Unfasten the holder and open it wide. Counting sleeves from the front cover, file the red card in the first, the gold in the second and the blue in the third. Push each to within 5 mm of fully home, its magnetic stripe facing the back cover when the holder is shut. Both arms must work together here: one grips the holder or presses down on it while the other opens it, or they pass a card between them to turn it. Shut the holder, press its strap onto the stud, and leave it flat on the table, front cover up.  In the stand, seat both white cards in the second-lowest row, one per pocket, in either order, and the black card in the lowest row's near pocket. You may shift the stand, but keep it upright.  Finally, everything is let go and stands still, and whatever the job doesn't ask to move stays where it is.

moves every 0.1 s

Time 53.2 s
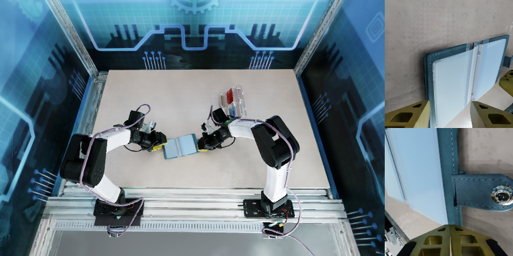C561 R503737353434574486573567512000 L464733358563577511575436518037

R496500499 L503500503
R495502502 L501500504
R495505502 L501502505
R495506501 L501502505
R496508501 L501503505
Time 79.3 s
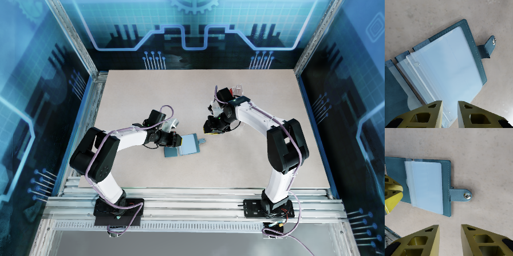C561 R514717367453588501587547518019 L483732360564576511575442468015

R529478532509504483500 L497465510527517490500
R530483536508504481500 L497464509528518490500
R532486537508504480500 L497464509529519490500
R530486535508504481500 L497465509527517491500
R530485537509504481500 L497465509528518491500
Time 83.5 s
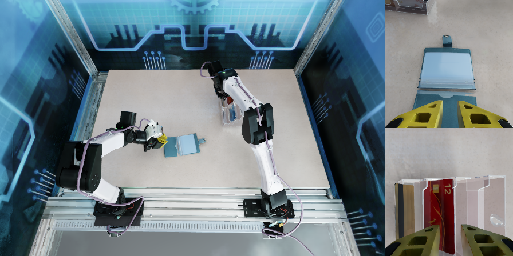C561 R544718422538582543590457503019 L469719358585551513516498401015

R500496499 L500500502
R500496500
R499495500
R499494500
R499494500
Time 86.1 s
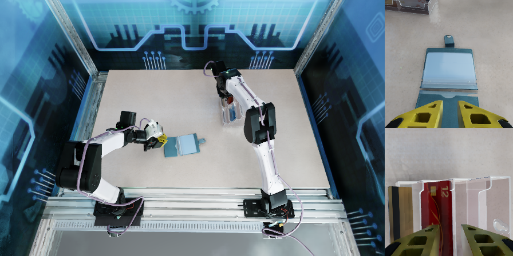C561 R546720423534584542592462502019 L469719358585551514517499401015

R502520500
R503520500497501500500
R503520500497501500500
R503519500497501500500
R502517500497501500500
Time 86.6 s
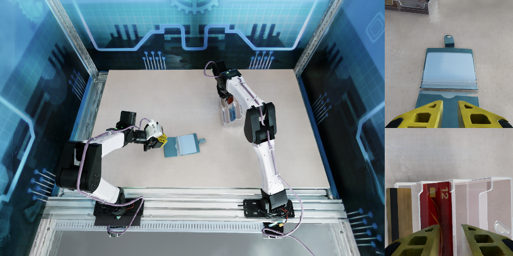C561 R546721423534584542593462501019 L469719358585551514517499401015

R501516499
R500513498
R499506499
hold
hold
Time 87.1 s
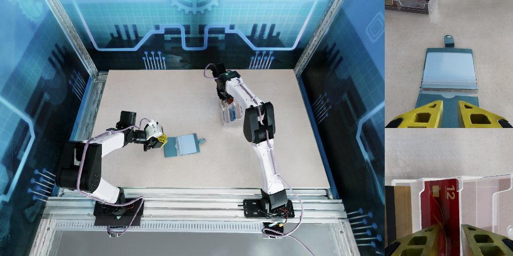C561 R546725423534585539593462502019 L469719358585551514517499401015

hold
R498498500
R497496500
R494496500500500502500
R491495500500500504500
R491494499500500506500
R492494499500499507500
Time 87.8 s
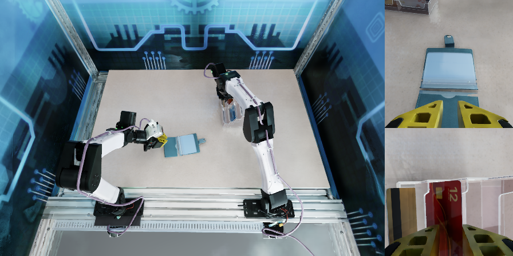C561 R545725423532586539594465501019 L469719358585551514517499401015

R493493498500499508500
R493492498500499510500
R493492499500499511500
R493490499501499512500
R493489499501499512500
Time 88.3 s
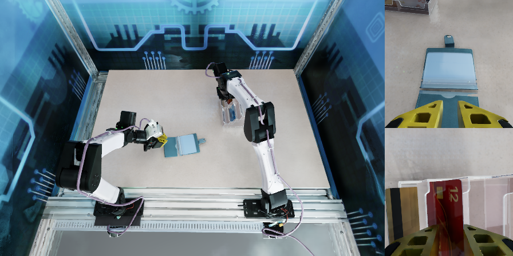C561 R545726423527589538596471501019 L469719358585551514517499401015

R492489499501499514500
R490489499501499515500
R489490499501499516500
R488491499501499514500
R487491499501499512500
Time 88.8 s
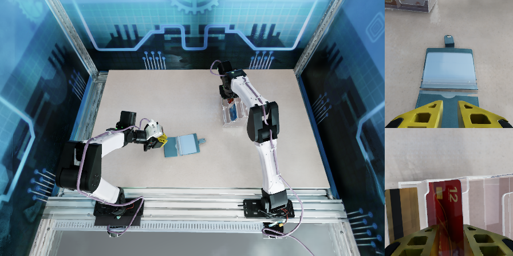C561 R546725423520590538598479500019 L469719358585551514517499401015

R487492498502498509500
R486492498502498509500
R486492498501498509500
R486492498501498508500
R487493499501498508500
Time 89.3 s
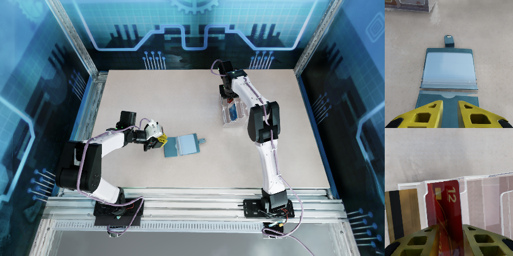C561 R545724423516591538598482500019 L469719358585551514517499401015

R490494499501498506500
R494494500501498504500
R497495501
R500496501
R502496501
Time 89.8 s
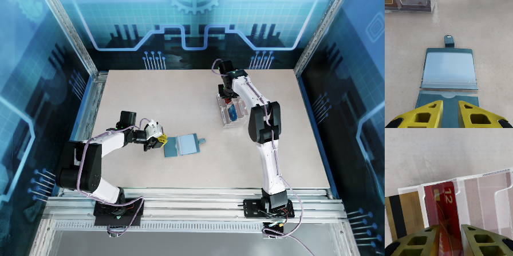C561 R542724422510592538599489501019 L469719358585551514517499401015

R503496502
R503496502
R503496501
R503496501
R503496501
R503497501
R502497501
R502497501
R502497501
R502497501
R502497501
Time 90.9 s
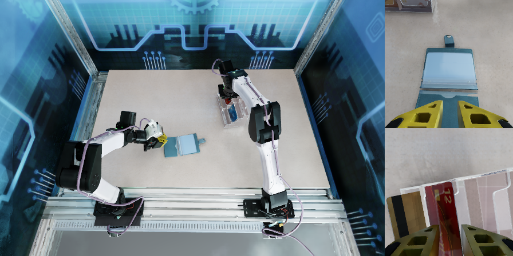C561 R542724423510592539599489502019 L469719358585551514517499401015

R502497501
R502498500
R502499500
hold
hold
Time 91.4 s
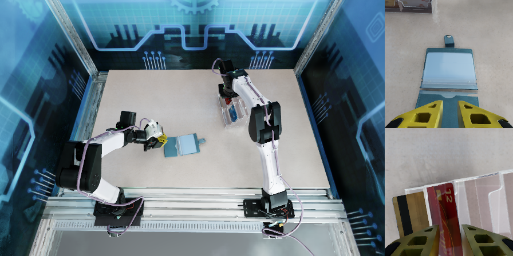C561 R542723423510591539599488502019 L469719358585551514517499401015

hold
hold
hold
hold
R500500499500501500481
R500499499499501500481
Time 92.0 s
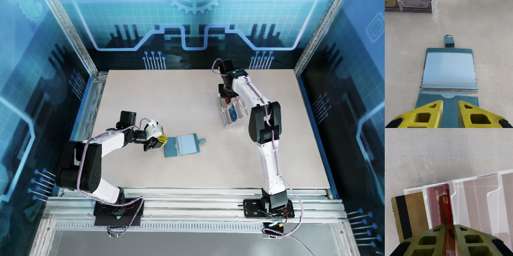C561 R543722423511591540599488501004 L469719358585551514517499401015

R500500499499501500494
R501507498
R500507498
R501507498
R500506499
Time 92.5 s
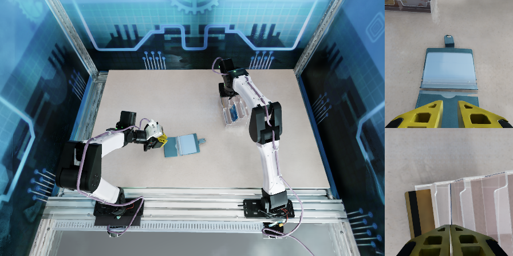C561 R543721423511591540599488501000 L469719358585551514517499401015

R500506500
R500508500
R501511499
R501513498
R500511498
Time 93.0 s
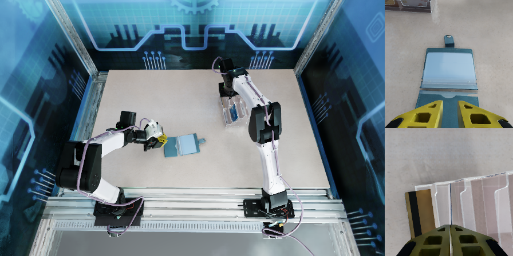C561 R543722423511591540599488501000 L469719358585551514517499401015

R500505499
R500502499
R500502499
R500502499
R500502499
R500502500
R500502499
R500502500
R500502500
R500502500
R500502500
R500502500
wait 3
R500491499 L499500502500500500540
R499480498 L499500504500500500540
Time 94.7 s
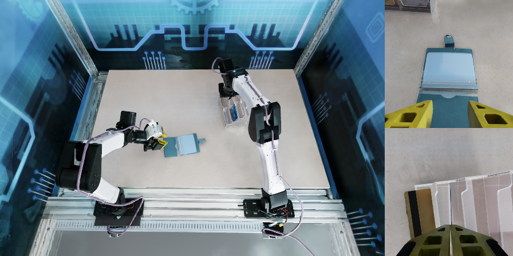C561 R543722423511591539599488501000 L469719358585551514517499401043

R499472497501499500500 L499500504500500500540
R499466496503499500500 L499500504500500500540
R498463496504499500500 L499500504500500500531
R497457497506499500500 L500500504500500500512
R489447491507499502500 L500500504
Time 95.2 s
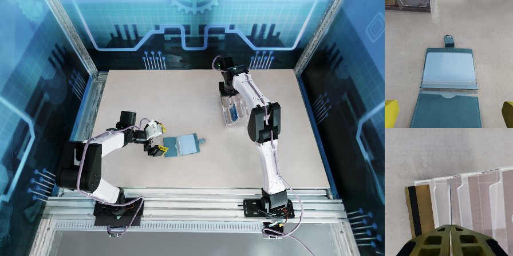C561 R543719422512592537599486501000 L469719358585551514517499401093

R480442484507499503500 L499500504
R479442483506499503500 L500500504
R474439476506498511500 L500499504
R473439468506498518500 L500498503
R477446470505499519500 L500498502
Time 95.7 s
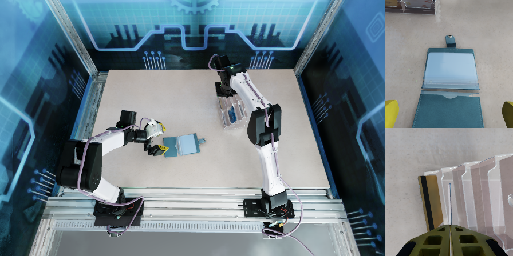C561 R537712414508593535600491502000 L469719359585551514517499401093

R472453469506498523500
R465463470506497527500
R467472472504497524500
R463469474506497526500
R460467475508497529500
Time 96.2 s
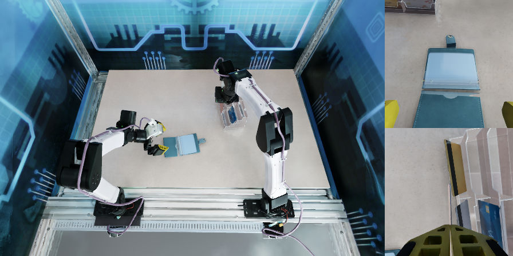C561 R531710402489594531599512500000 L469718359585551514517499401093

R465468476508496526500
R463466476508496528500
R459467476509496530500
R464470478508496526500
R461471476508496528500
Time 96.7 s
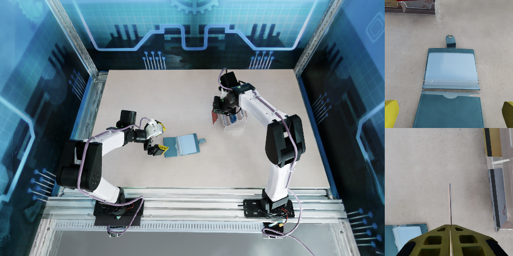C561 R523712390468590529594534499000 L469718359585551514517499401093

R459471476508496530500
R464471478508496527500
R462470477508495528500
R459469477509495531500
R464470479509496528500
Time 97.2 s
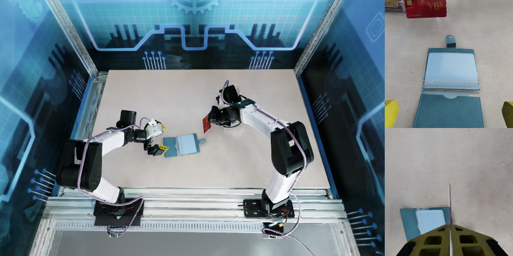C561 R515716378448581527584555497000 L469718359585551514517499401093

R461470478509495529500
R458469479509495531500
R463468481510495528500
R461469480509495530500
R458467480510496532500
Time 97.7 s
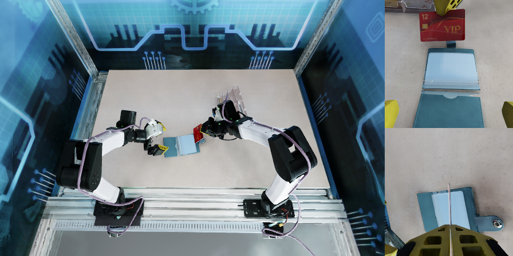C561 R505722369431568525569572495000 L469718359585551514517499401093

R463465483510496529500
R460465483510495530500
R460462488511495531500
R462468486510495529500
R471473489508495523500
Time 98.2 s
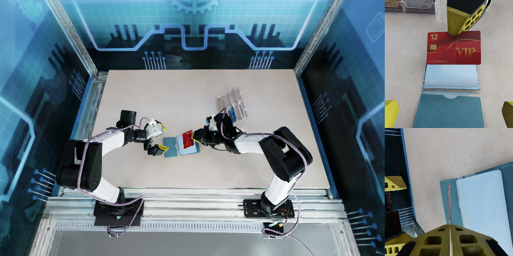C561 R495723362417550526551586495000 L469718359585551514517499401093

R474472492508495521500
R476470495509495520500
R476473492508495519500
R479476489507495517500
R482475490507495515500
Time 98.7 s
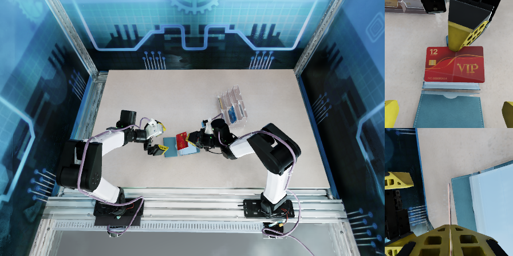C561 R488724360412539526539592495000 L469718359585551514517499401093

R484473491508495514500
R485474492508495514500
R485476490508495513500
R487478490507495512500
R490477490507495511500
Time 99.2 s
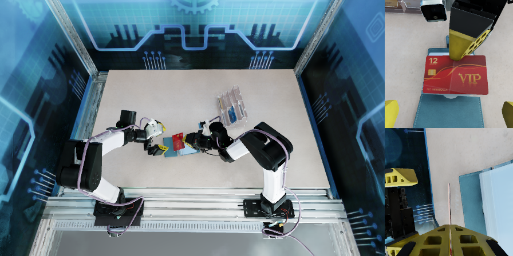C561 R485724360409532526532595495000 L469718359585551514517499401093

R493475493507495510500
R494475493507495508500
R495477492507495507500
R495478492507495507500
R496479493507496506500
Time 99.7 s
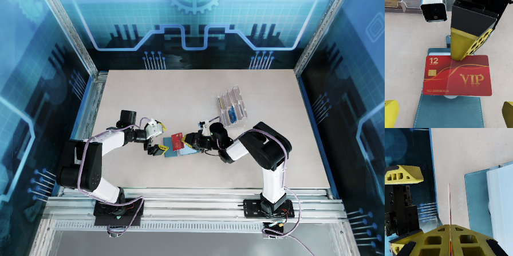C561 R484723359408529525529596497000 L469718359585551514517499401093

R496481495506497505500
R497483498505498504500
R498486500504499503500
R499489501503500502500
R500494501
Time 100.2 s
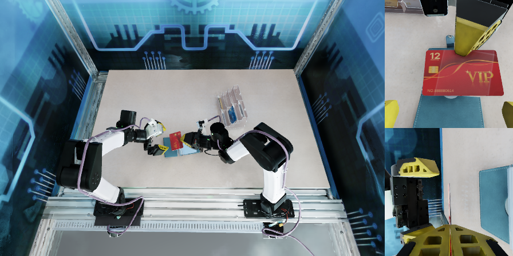C561 R483718358406523524525597502000 L469718359585551514517499401093

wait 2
R501502500
R501502500
R501502500
R500502501
hold
L502506494500499501500
L504510490
L504513488
L503511490
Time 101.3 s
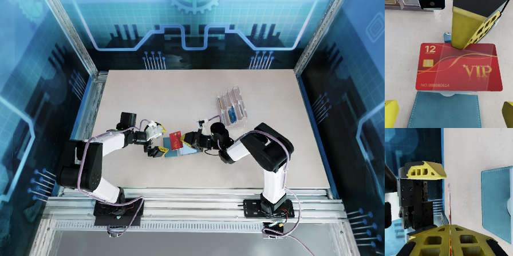C561 R483718358406523524524597503000 L469721358585551514517498402093

L503506494
L507502498
L510502497
L511502497
L510503498501498503500
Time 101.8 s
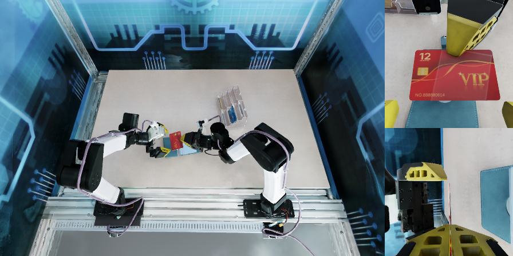C561 R483718358406523524525597503000 L472720357585550513516499401093

L509504500501497503500
L510503500501497503500
L509503501501497503500
L507503500501497502500
R499497501 L505503500501498502500
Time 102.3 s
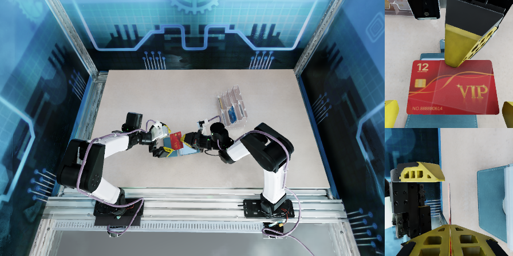C561 R483719358406525524526597502000 L475720357585551513516499401093

R499497501 L502503500501497502500
R499497501 L502504500501497502500
R499497501 L502504499501498502500
R499497501 L502504499501498502500
R499497501 L500504498
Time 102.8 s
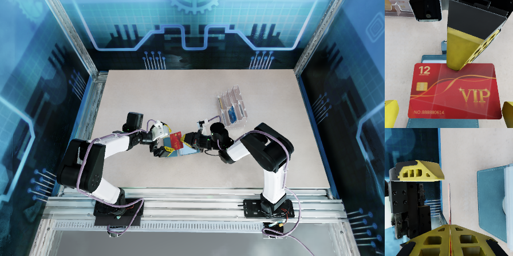C561 R483719358406525524526596502000 L475720358585551515517499402093

R499497501 L499504498
R499496501 L499503498
R499496501 L499503498
R499496501 L499503499
R499496501 L499503499
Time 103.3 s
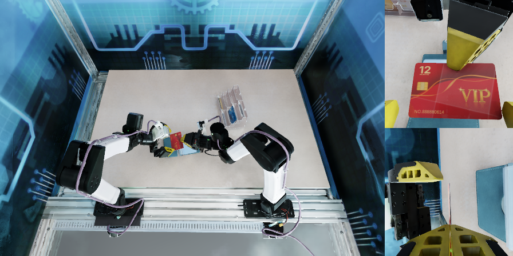C561 R483719358406525524526596501000 L475720358584551516519500402093

R499496501 L499503499
R499496501 L499503499
R499496501 L499503499
R499496501 L499503499
R499496501 L499503499
R499496501 L499503499
R499496501 L499503499
R499497501 L500503499
R499497501 L500503498
R499497501 L500502498
R499497501 L501504498
R499497501 L501506497
R499497500 L502508497
R499497501 L503510496
R499496501 L502510496
R499496501 L502509496
R499495501 L502508496
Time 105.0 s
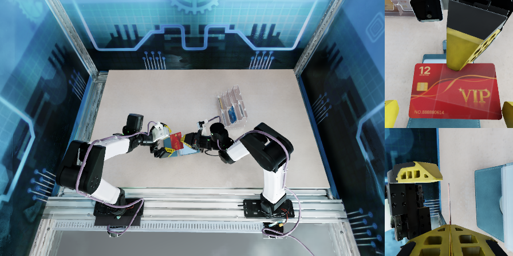C561 R483720358406526524527596502000 L476721358584551517519502402093

R499495501 L502508496497500501500
R499495501 L502508496497500501500
R499495501 L502508496497500501500
R499495501 L502508496497500501500
R499495501 L502508496497501501500
R499495500 L502508496
R499495501 L502508496
R499495501 L503510496
R499496500 L503512495
R499496500 L504514495
R499496500 L504516494497501501500
R499496500 L504516493497501501500
